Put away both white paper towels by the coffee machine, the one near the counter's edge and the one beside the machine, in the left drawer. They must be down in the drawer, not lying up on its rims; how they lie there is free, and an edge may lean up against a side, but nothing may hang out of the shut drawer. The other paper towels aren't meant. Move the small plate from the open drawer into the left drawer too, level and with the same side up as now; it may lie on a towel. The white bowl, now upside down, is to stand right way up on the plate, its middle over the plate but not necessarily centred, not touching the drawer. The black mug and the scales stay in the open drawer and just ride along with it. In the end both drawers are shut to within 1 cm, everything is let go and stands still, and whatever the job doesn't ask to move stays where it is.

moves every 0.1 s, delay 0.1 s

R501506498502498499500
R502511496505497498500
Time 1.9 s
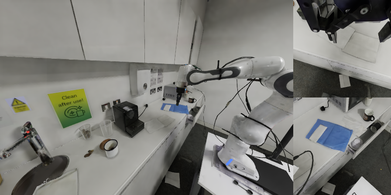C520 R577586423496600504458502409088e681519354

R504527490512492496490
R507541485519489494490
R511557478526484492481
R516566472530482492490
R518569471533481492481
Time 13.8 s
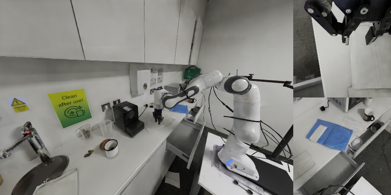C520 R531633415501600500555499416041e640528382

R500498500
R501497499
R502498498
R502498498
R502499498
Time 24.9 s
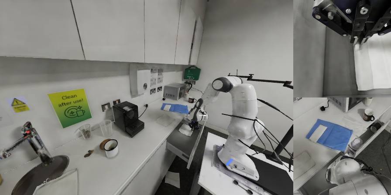C520 R651695455500600499573499432009e659532404

R501497500501499500531
R501498499501499500522
R502498499501499500513
R502498499501500500505
R502498498
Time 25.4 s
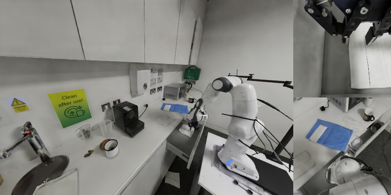C520 R651695456500600499573499432040e659532404

R502498497
R501498497
R501498498
R500498499
R500498500
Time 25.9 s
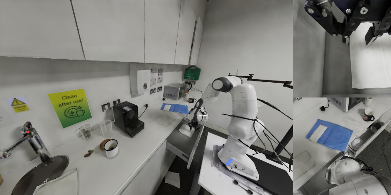C520 R652695455500600500574500432040e659532404

R500498500
hold
hold
hold
hold
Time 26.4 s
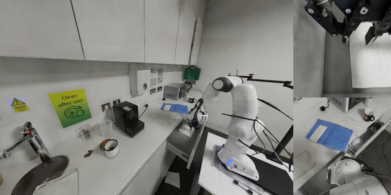C520 R652694456500600500573500432040e660531402

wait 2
R499493500
R499487500
R498467501
R498449500
R495427499
R492412497
R484408493
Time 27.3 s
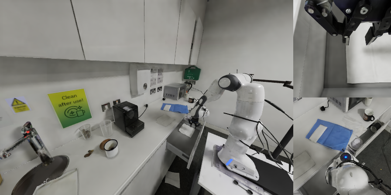C520 R651684458500600501574500433040e662526394

R478410490
R466420485
R457429484500502499500
R443439483500503498500
R434445483500503497500
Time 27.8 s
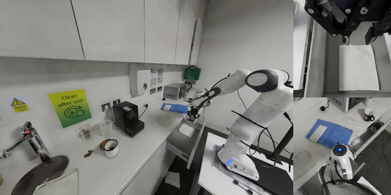C520 R639651455498600501574502432040e675518365

R428453484499503497500
R424459485499504498500
R420469486498504498500
R416476486498504499500
R412488487498504498500
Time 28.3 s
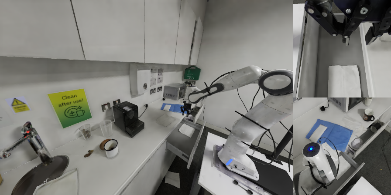C520 R615634448499600502573502431040e676518357

R408498489497505498500
R412506491496505498500
R417511494496504498500
R436512498496504498500
R452511501496503498500
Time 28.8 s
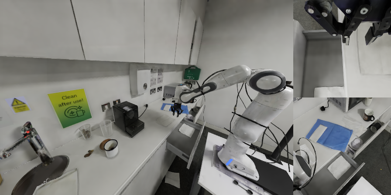C520 R584630442498600503571503429040e666519364

R471508503497503498500
R483506504498503498500
R489504503498502498500
R492503502499502497500
R493504501499502497500
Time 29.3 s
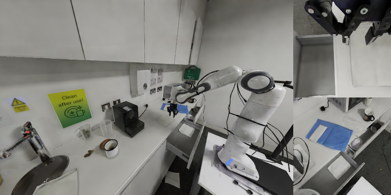C520 R574631441498600501570502428040e660520370

R493504501499502497500
R494505502
R496504503
R498503503
R500501502
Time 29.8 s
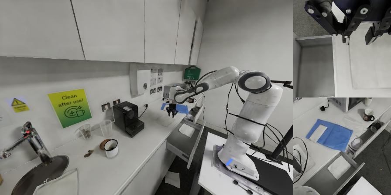C520 R572632441500600500569500427040e659520372

R501499501
R502498500
R502498500
R502498500
R502499500
R502499500
R502499499
R502499499
R502499499
R502499499
R502499499
R502500499
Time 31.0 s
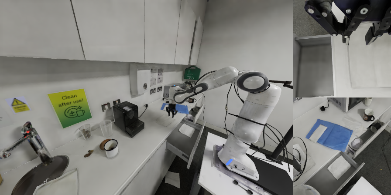C520 R572633442501600500568500427040e658521373

R502500499
R502506499
R502511499
R501524501
R499536503
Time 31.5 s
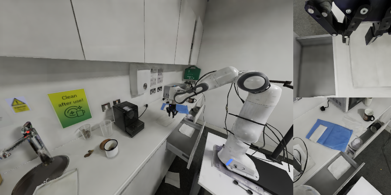C520 R573633442501600500568499427040e658521372

R497545505
R495550506
R494546506
R493540506
R492527506
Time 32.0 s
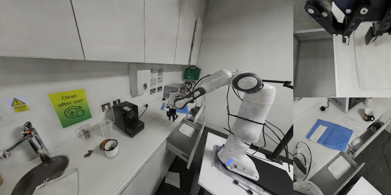C520 R575647441502600499569498428040e654522377

R492516506
R492509506501501502461
R493505506501501502461
R493505505501501502463
R494505504501500502472
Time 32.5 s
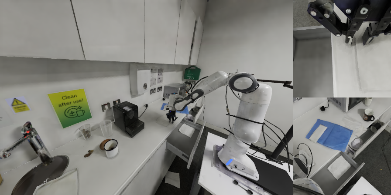C520 R574651442502600500569499428024e652523379

R496504503500500501481
R497503502500500501490
R498503501500500500491
R499503501500500500491
R499503501
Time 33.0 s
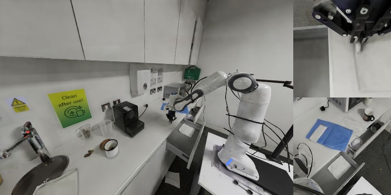C520 R573652443500600501569500427009e652523379

R499503500
R499503500
R500503500
R500498500
R500493500
R500478500
R501463499
R503444498
R507428495
R515419489
R521416483
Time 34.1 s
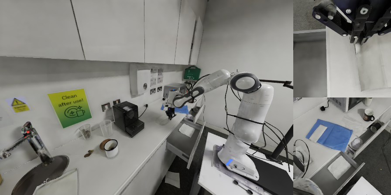C520 R571644444500600501569501427009e653523378

R531419475
R538422470
R532443473497499501491
R533451473497498501491
R533457472497498501491
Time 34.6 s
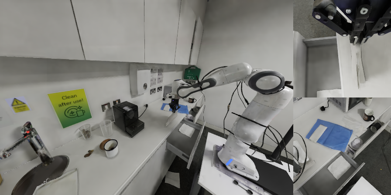C520 R578616440502600503567501426009e666519364

R530464474497498501491
R526468476497498502491
R520478479497498502491
R516485482497497502491
R512490484497497502491
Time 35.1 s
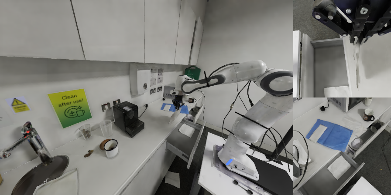C520 R584607437502600503567501426009e672518357

R511492486497497502491
R510492486497498502491
R509491487497498502491
R509491489498498501491
R507493492
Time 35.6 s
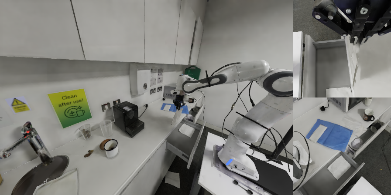C520 R585607435501600501568500426009e673518355

R504496495
R501500498
R499502500
R498503502
R498502502
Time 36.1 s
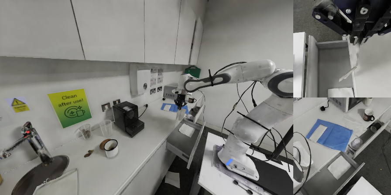C520 R588604432500600500569500427009e676519352

R497501502
R497501502
R497501502
R497501502
R497500502
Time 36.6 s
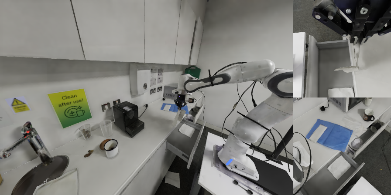C520 R588605432501600500569500427009e676519353

R497499502
R497498502
R497498502
R498499501
R506502504
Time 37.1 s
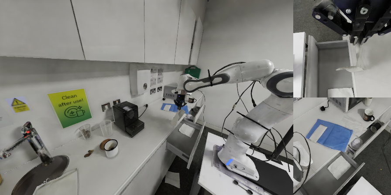C520 R587605433500600500569500428009e675519353

R513504506
R532510513500499500491
R550515519500497500491
R569523526501497501491
R581528531502496501491
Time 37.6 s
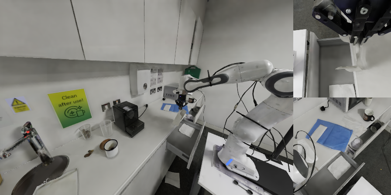C520 R594607437501600498569498428009e676519353

R582537532503496501491
R577544531503496501491
R566554530502496501491
R557561530502496500491
R548570531502497499491
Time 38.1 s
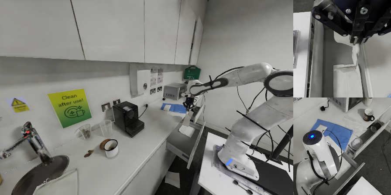C520 R622622452499600499571500430009e678519354

R543577532501497499491
R538581526501497499491
R536582521500497499491
R531576511
R527569503
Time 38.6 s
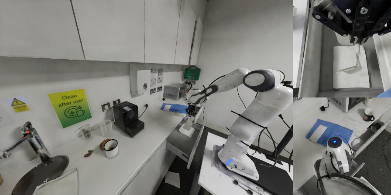C520 R637649462500600500573500431009e672519369

R522564495
R521561489
R521561484
R522562481
R521558481
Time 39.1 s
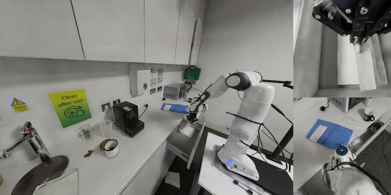C520 R645671462500600499573500432009e665522385

R518553482
R513540486
R509528489
R505514493
R503505496
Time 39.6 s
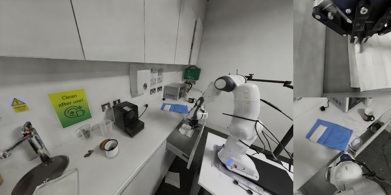C520 R651691456500600499573499432009e659529399

R501499498502499500531
R501497498502499500531
R501497498501499500530
R501497497501499500522
R501498496501499500513
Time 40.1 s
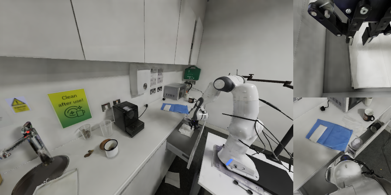C520 R651692456500600499573499432031e659530401

R501498496501500500505
R500498496
R499497497
R499497499
R498497499
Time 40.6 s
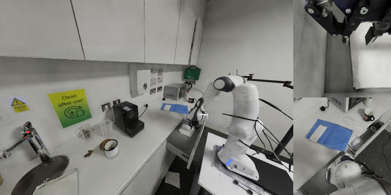C520 R652692455500600500573500432040e659530401

R499497500
R499498499
hold
hold
hold
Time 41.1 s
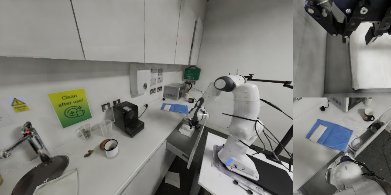C520 R651691455500600500574500432040e659529400

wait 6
R500494501
R500487501
R499468502
R497450501
R497429502
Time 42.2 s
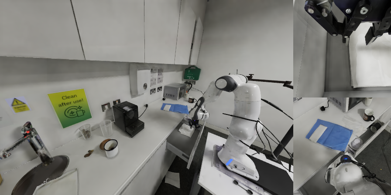C520 R652689456500600501573500432039e659528398

R497414501500502500500
R504413506500509500500
R510417511500516500500
R516435518500521500508
R521452523500523499508
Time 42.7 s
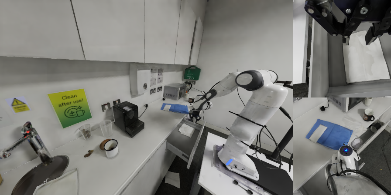C520 R650660459499600500567501426040e672519374

R526468528500526498514
R528477532499529497507
R531483537499533496513
R533487541498536496506
R534492544498537496513
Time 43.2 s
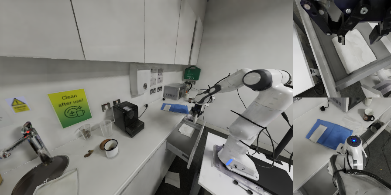C520 R657647468497600501536503407059e676519369

R535496547498537496507
R534500549497535497513
R533502550497534497507
R538505561497538498506
R543509572497541498500
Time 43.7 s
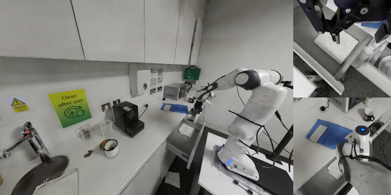C520 R667643481498600502497502400076e675519376

R548515581497541498500
R551521587497539497500
R547525583496534497500
R542527577496529497500
R531525561496522498500
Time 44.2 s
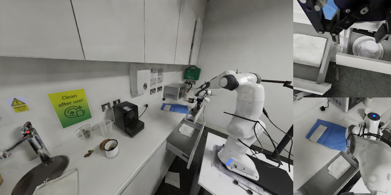C520 R685644507498600503446501416076e671527398

R523521547497516498500
R514516531497510498500
R508511519497506498500
R505509511498503499500
R504508507498502499500
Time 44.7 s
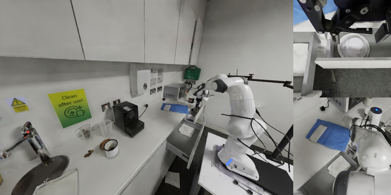C520 R691648520499600501433501425076e669535411

R504508505
R504509504
R504508504
R503507504
R502504503
